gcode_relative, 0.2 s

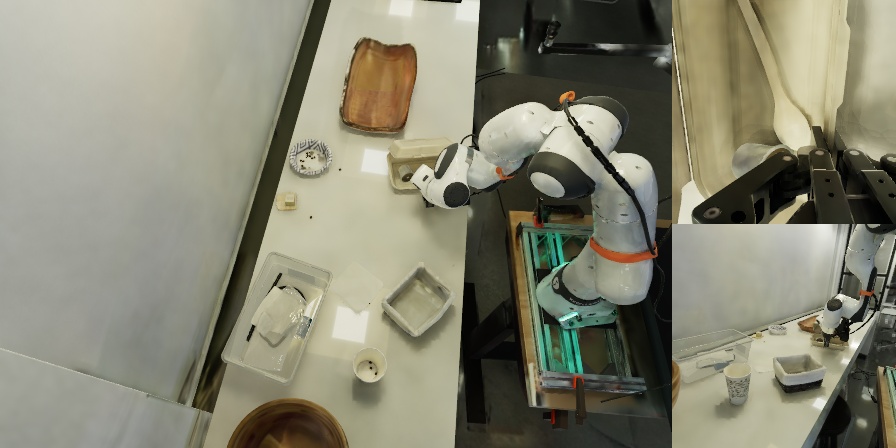R 395 -363 30, 12 -58 -81, -16 79 -59, 7. Camera 626 456 1303, 3 -46 -89, -100 -8 0

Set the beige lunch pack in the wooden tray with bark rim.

G91 G1 X-0.5 Y0.1 Z0.1 A0.0 B0.0 C0.0 S7.3
